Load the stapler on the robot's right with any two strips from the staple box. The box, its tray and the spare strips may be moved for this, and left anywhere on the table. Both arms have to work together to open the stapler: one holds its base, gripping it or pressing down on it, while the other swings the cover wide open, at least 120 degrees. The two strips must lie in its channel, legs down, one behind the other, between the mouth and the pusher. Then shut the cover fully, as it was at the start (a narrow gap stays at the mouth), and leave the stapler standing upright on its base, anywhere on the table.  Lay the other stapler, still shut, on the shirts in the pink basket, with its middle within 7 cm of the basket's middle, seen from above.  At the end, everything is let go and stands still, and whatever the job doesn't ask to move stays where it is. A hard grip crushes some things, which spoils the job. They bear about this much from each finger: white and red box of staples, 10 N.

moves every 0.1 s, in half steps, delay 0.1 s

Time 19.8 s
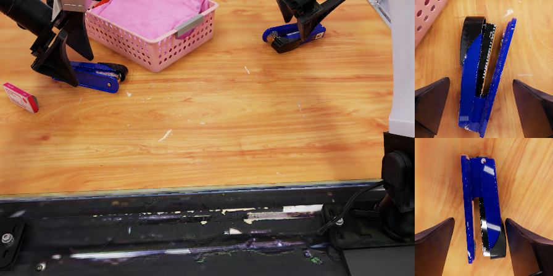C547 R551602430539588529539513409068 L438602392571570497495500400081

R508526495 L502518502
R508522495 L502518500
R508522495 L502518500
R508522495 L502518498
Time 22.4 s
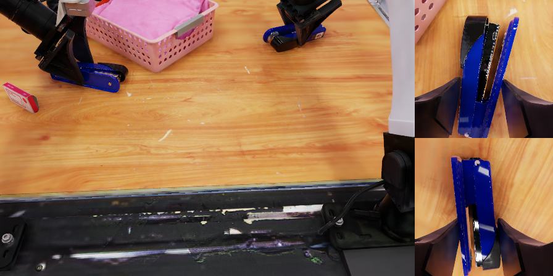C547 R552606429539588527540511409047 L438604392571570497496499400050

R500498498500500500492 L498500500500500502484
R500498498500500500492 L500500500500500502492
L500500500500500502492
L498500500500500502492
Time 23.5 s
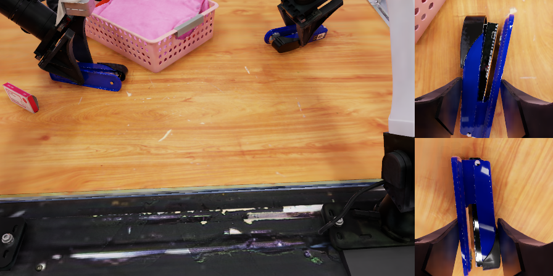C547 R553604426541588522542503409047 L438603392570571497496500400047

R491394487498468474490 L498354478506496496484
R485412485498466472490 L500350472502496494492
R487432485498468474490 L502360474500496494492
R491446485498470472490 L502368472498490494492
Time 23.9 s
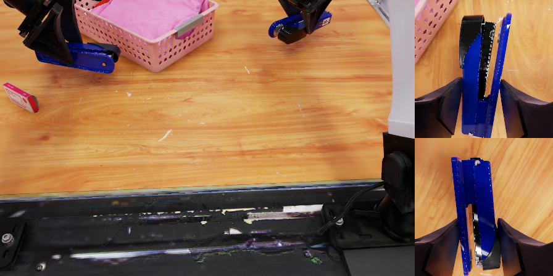C547 R552595423547585524554494416047 L437587389569572498496502400047

R493454485496470472490 L502370470496484494490
R495458484498472474490 L502378472498480494490
R493458481496468470490 L505386482501468492490
R494458477495464465490 L509398491503456492490
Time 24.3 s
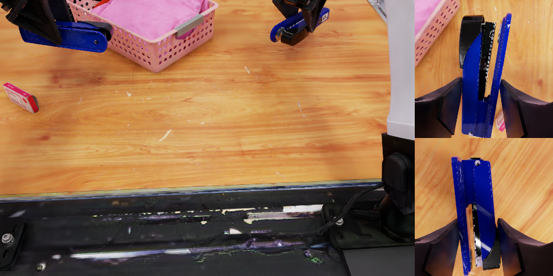C547 R552594419553581526564482425047 L437574385569572501503498400047

R494456477495460463490 L512414501503446492490
R492456477495458461490 L515428507505442492490
R491458481495458461490 L515442517506440494490
R493458485497458462490 L520448526508440495490
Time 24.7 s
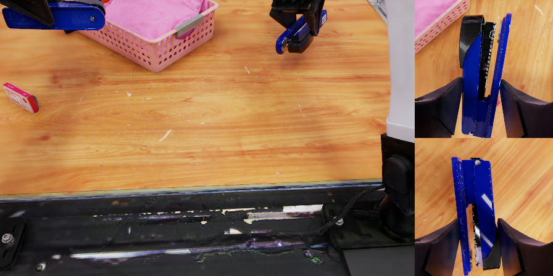C547 R551593412560574529572464441047 L437566382566573516528496404047

R493462487497458460490 L521450534510438495490
R493464485497458460490 L521448540515438493490
R493466487499458460490 L520448550517436493490
R491468489499458460490 L520448558519436493490
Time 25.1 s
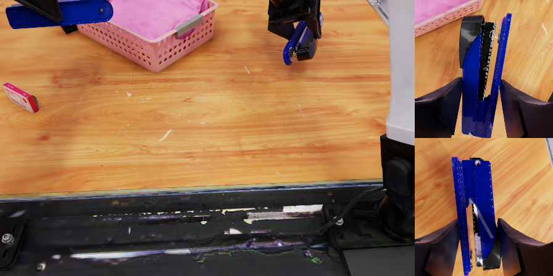C547 R551593406565567536575448460047 L440565382557576531553494415047

R491472489499458462490 L523450570521436494490
R489474491499458460490 L524454576523436494490
R489480491499458462490 L525456584525436494490
R487482491499458460490 L525456590527434494490
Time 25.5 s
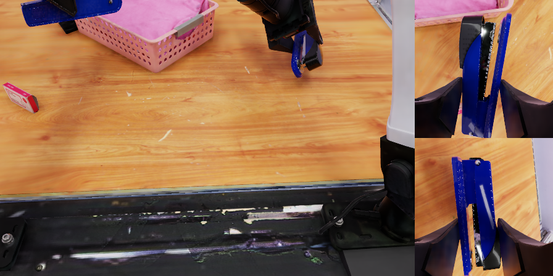C547 R551594401567560543572435478047 L443565386546578542572495430047

R485486491501458462490 L526462602527434494490
R485488493501458462490 L529468613525434494490
R483490493501458462490 L532472625525432494490
R482490495501458462490 L536462635531432494490
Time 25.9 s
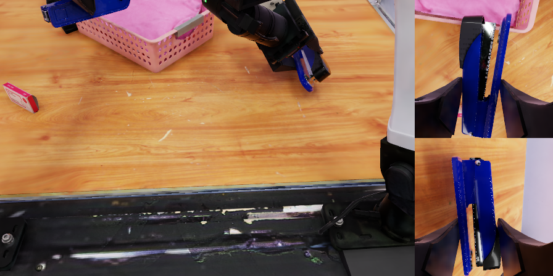C547 R551598396567553552563422499047 L447569393530581551588498452047

R480494498505462464490 L539450643537434493490
R480500502506466468490 L541446646539436491490
R481492513510476479490 L532442625537448491490
R481498517511486489490 L530446623537448491490
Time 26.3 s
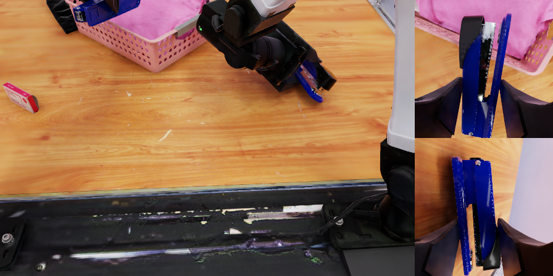C547 R550601392564544563546412514047 L453574407510581558598503479047

R481506517508492495490 L531448621535448493490
R483510513508494499490 L529446611535454493490
R485510509506496496490 L534454609531452492490
R488508505504496496490 L528462603527450494490
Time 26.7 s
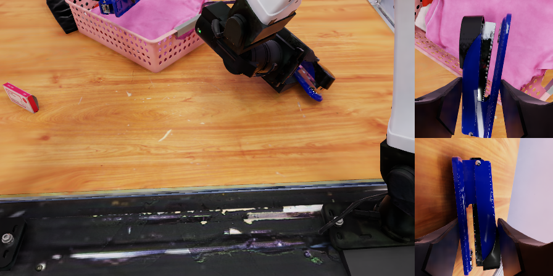C547 R550601393563543565546412514047 L457576418499578562600504496047

R488506505504496496490 L525458594527454494490
R490506505502496496490 L523472592526454496490
R490506505502496496490 L518486580522454498490
R490506503502496496490 L516482574522460498490
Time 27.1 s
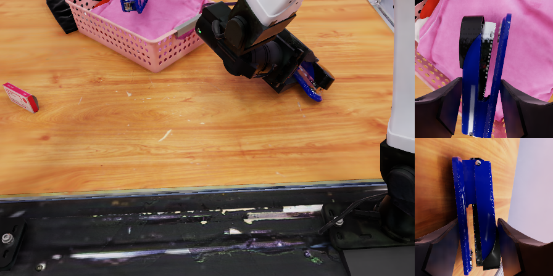C547 R549601394563542566546412513047 L462580430486577562599505516047

R490506503 L509494559522468498490
R494506502 L499498534520478500490
R496504500 L496494528522484500490
R500504500 L496496528520488500490
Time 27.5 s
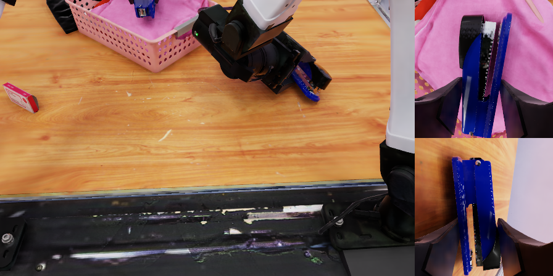C547 R548601394562540567544411512047 L463585435480576562597505525046

R500504498 L496502526518490499490
R500504498 L496498524516492499490
R500504498 L498496524516492499490
R500504498 L496498522516494499490
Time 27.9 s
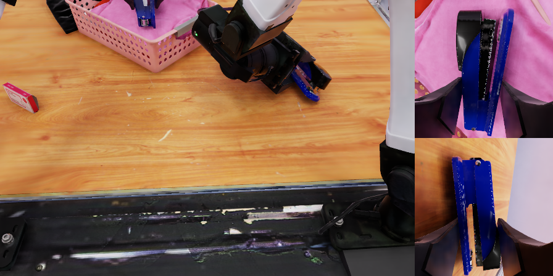C547 R548601394562540567544411512047 L463588436478574563596504528045

R500504498 L496502520514494499490
R500504498 L497506516512494499490
R500504498 L497508516510496499490
L497508516510496499490
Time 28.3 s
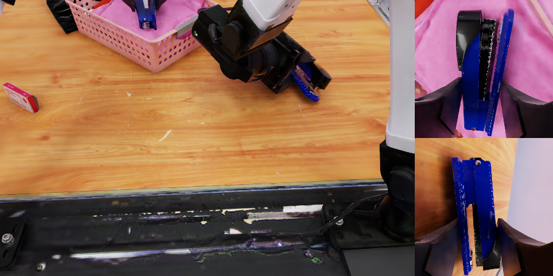C547 R548601394562540567544411512047 L463590436478573565596503528045

L497504514510496501490
L497500514510496501490
L497496514508496501490
L497496514508496501490
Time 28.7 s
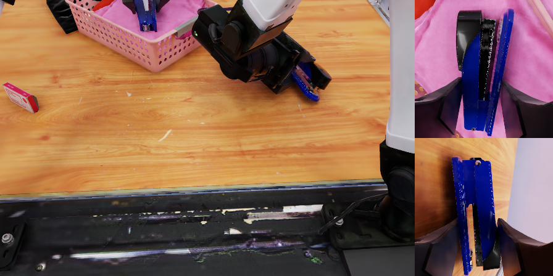C547 R548601394562540567544411512047 L463591436478573565596503528045

L497496512508496501490
L495496514508496501490
L495496512508496501490
L495496510506496500490
L497496508506496500490
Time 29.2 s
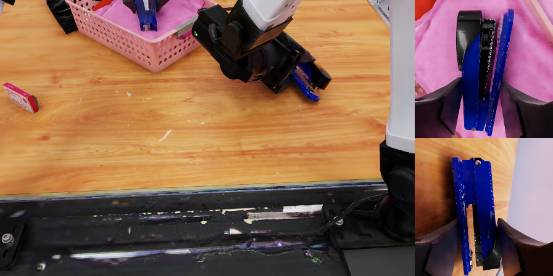C547 R548601394562540567544411512047 L463591437478572566596502529045

L498496506
L498496504
L498496504
L498498502
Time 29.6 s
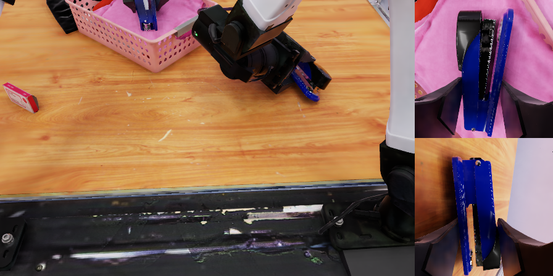C547 R548601394562540567544411512047 L463591438477571567595502530045

hold
hold
hold
hold
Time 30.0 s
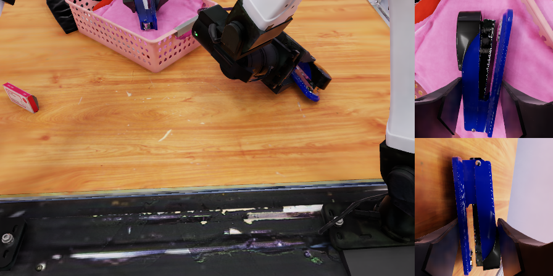C547 R548601394562540567544411512047 L463591438477570567595502531045

R500502500500500500514 L500498500498502500518
R500502500500500500513 L500498500498502500518
R500498500500500498511 L502498500498502500515
R498504500 L504498498
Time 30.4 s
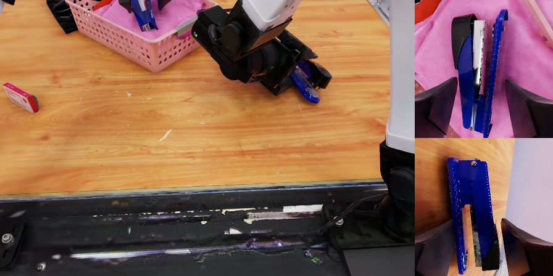C547 R548601394563538568542410512057 L463591438476570567595502531061

R498506500 L504498498
R498506502 L504498500
R498506502
R498506502 L504468500504502496500
R498504502 L504438500511502493500
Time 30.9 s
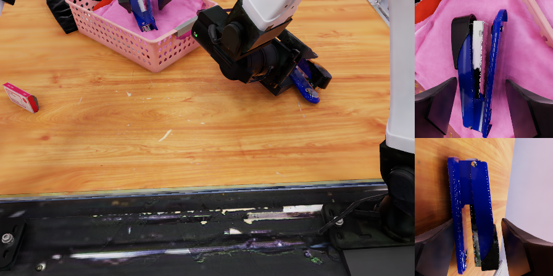C547 R548601394563538568542410512057 L463591438476570567595503531062

R482504497 L504408500517502491500
R464502493 L502380498521500488500
R466502493 L502384498521500488500
R459498489502500506500 L480400474519494491500
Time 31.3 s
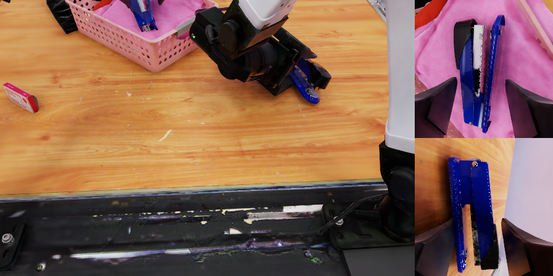C547 R547601394564538566539409514057 L463583438478567570595499531062

R455494488505500510500 L462428449514486497500
R448490492507502513500 L445450430510480501500
R456466495507500519500 L439452429514474501500
R468442499508500527500 L441448433518472501500
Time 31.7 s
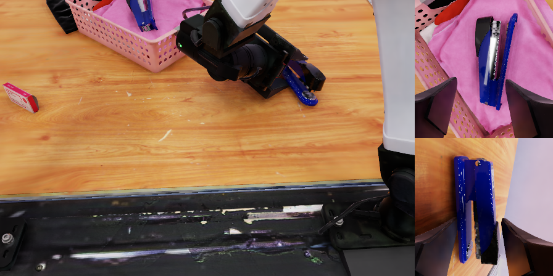C547 R542601392564541566541410517058 L457579430474567569594500535062

R480420504507500533500 L439448433520472502500
R481418509512500531500 L456452452518478499500
R489408513516500529500 L456460450518478501500
R497410516516500527500 L452466446518476501500
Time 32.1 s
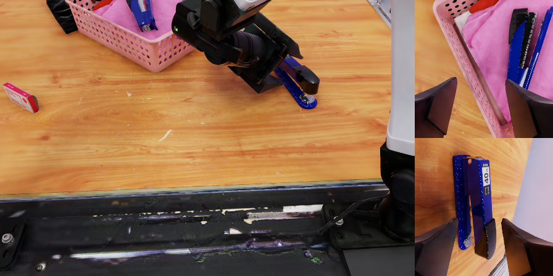C547 R539597389555554564555419521058 L449575420465564568589501545062

R503410516514500529500 L441474429516472503500
R507416517516500523500 L454472444514478503500
R515426515514500521500 L452470446516476503500
R519438514512500521500 L447478438514476505500
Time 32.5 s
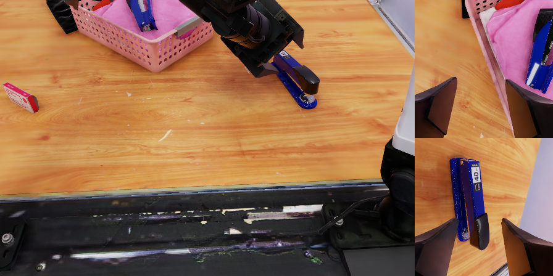C547 R537591389547561564566428521058 L442574412458561567585501553062

R523446510510498525500 L436492421510472507500
R521448512513500519500 L447490434510478507500
R517448515516498523500 L447488436510476507500
R513452517518498525500 L443494431510476507500
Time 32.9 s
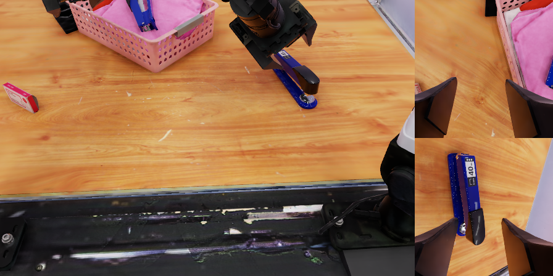C547 R539589388539568562574437523058 L435574404450558564579501561062

R517456515516498529500 L434504417507474509500
R515452519518500523500 L443502429505478508500
R512452523518500525500 L443502431507476509500
R510456521518500525500 L441504431507476509500
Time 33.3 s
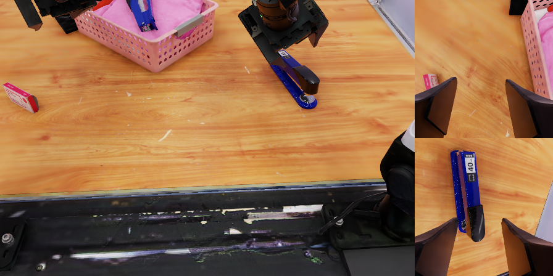C547 R540588387528574561582449525058 L428575395443556560573501568062

R517458517518500529500 L430514416507474511500
R517456519518500523500 L441508429505478510500
R512454523520500526500 L439506431507478511500
R512454525520500526500 L437508433507476511500
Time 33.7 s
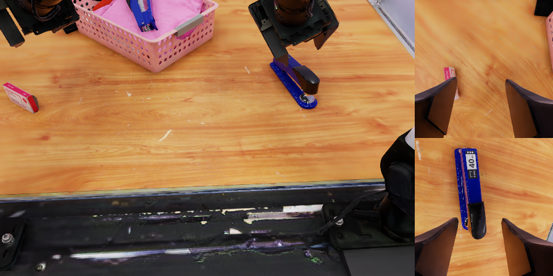C547 R542587386518579559589461525058 L422578386437554555566501575062

R514458521518500527500 L430516422505474512500
R514456523520500522500 L437510431503478512500
R512456523520498522500 L448516446505482510500
R510458525521498520500 L457522459503484510500
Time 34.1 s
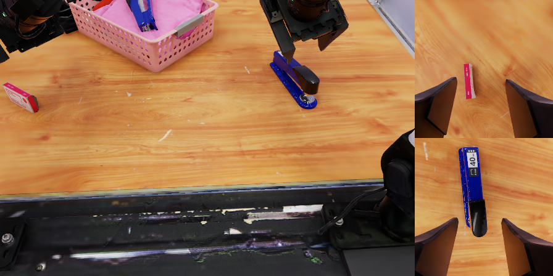C547 R542587385507581558593474525058 L416580377431552551560501580062

R514460525521500520500 L463528465503488510500
R514458527521500516500 L468524473503490508500
R512458527523500512500 L472522478503490508500
R510458529523500510500 L473516482505492508500
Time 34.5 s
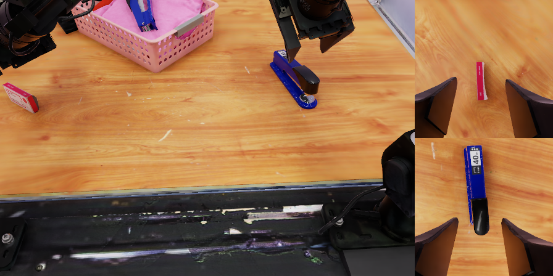C547 R543586384498583556595485526058 L413585373429552547556502583062

R512458529523500508500 L477514486505492508500
R514458531524502504500 L479510486505494508500
R520456530523502512500 L481504488503494508500
R522456526522502522500 L481502490503494508500
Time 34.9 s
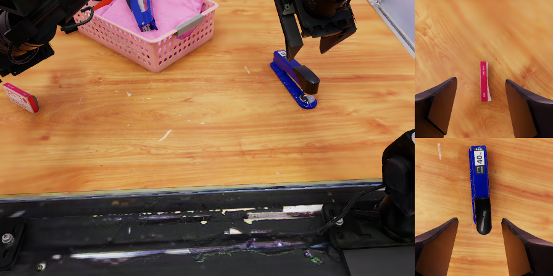C547 R542586384491583556596492527058 L412587372428551547555501584062

R526454524522502526500 L483502491503496508500
R518456527523500518500 L483502491501496508500
R508458529523496508500 L481502490501496508500
R504464530524496500500 L485500491501496508500
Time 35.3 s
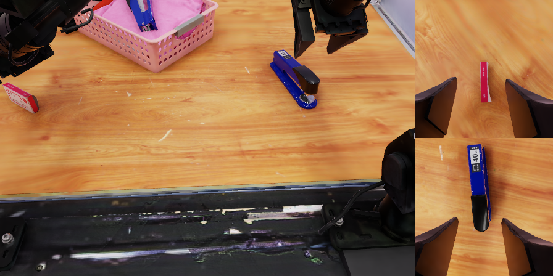C547 R545585383483582555597504524058 L411587372427550547554501584062

R510466531524500496500 L488498495502498506500
R512466531525500494500 L494498498
R514464531525502494500
R514466529523502494500
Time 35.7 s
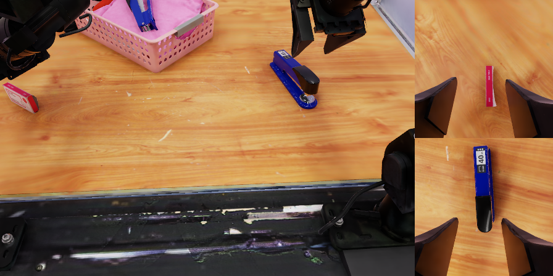C547 R544584384480580557596505526058 L409587371425547546553502585062

R512474523518504495500
R511486517510504495500
R509496509504504496500
R506504502
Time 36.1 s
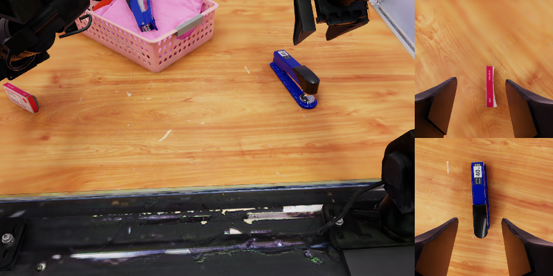C547 R545580387482575563596501526058 L409587371425547546553502585062

R504504500
R502504498
R500506496
R498506496
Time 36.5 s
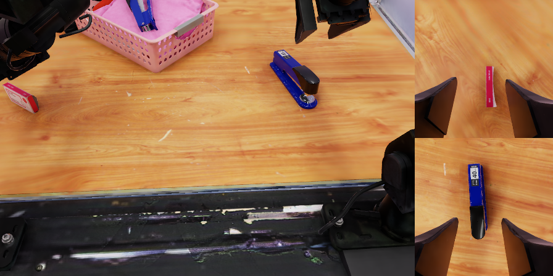C547 R546580387483575564597500525058 L409587371425547546553502585062

R498506496
R498504498
R498504498
R498504498
R498504498
R498502498
L504524494
L509550489
L507570490
L508578497
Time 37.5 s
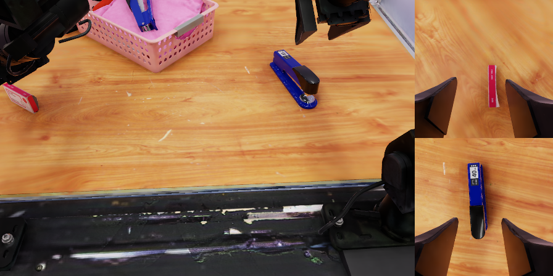C547 R546580387483575564597500525058 L409590369425547546553503585062

L503558492
L497536486506498494500
L490518477508498495500
L486506473508498495500
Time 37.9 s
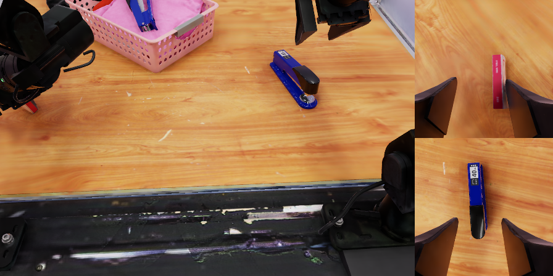C547 R546581387483575564597500525058 L407600365424548544553506585062

L498506494508498495500
L509510513506498494500
L518516525
L518514525
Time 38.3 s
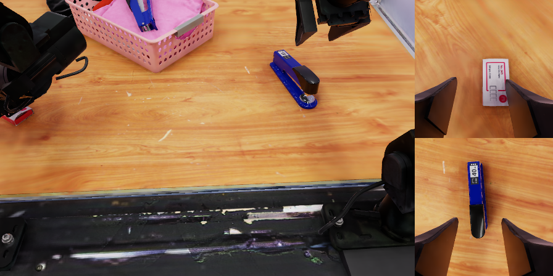C547 R546581387483576563597500525058 L406600364424547545553504585062

L518512527504498496500
L518510527506498494500
L516516523506498494500
L517522519505498492500
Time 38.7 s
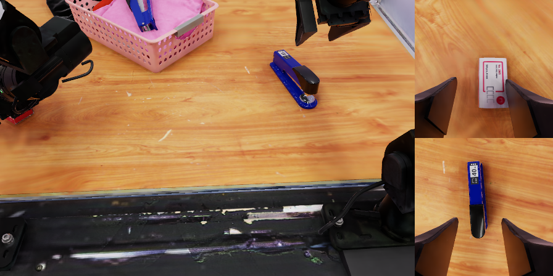C547 R546581387483576563597500525058 L406602365423546545553505585062

L517526517503500492500
L517526513501500492500
L513524507497500492500
L512520501494500494500
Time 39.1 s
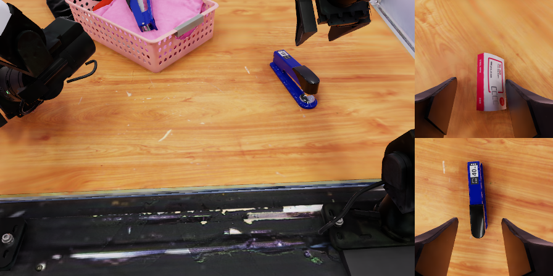C547 R546581387483576563597500525058 L407603368423545546552501585062

L510516499494500494500
L510514501496500494500
L510514501496500496500
L508510501
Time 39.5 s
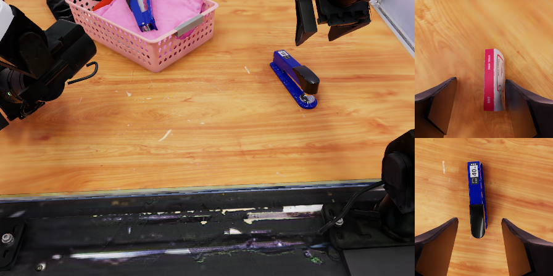C547 R546581387483576563597500525058 L408605367424547545552503585062

L508506503
L508502503
L508502503
L506502502
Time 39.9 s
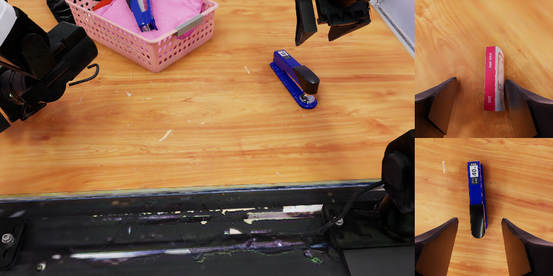C547 R546581387483576563597500525058 L408605367424547545552502586062

L504502500
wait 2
L506478506509502493500
L509454513521502488500
L513432519529500482500
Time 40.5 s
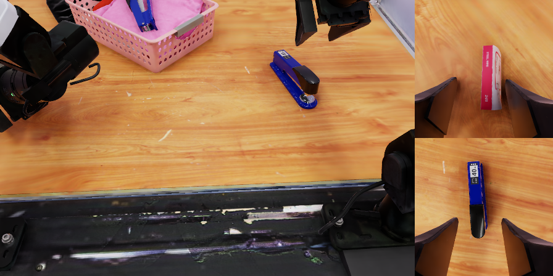C547 R546581387483576563597500525058 L409605368425548546552500585062

L508416521537500483500
L503418518535498485500
L503420518535498487500
L499444512525498492500
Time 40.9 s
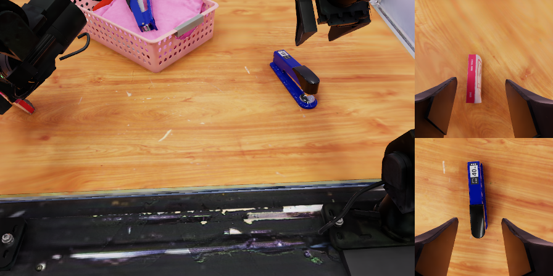C547 R546581387483576563597500525058 L412594372431547554552480583062

L496466506514498497500
L494482504508498501500
L494488504506498502500
L494488502506498502500
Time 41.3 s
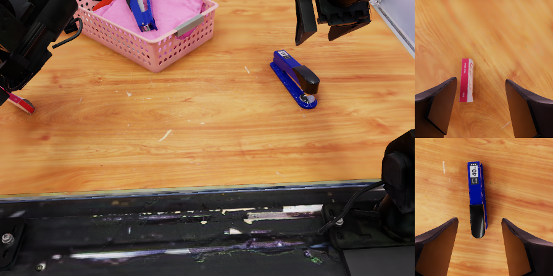C547 R546581387483575563597500525058 L412590373432546557551473582062

L494488502506498502500
L494488502506498502500
L494488502506498502500
L494490502
L494494502
L494496502
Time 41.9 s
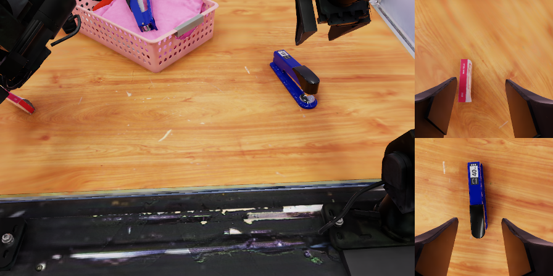C547 R546581387483575563597500525058 L412589373433546558550471581062

L494498500
L494500500
L496502498
L496504498
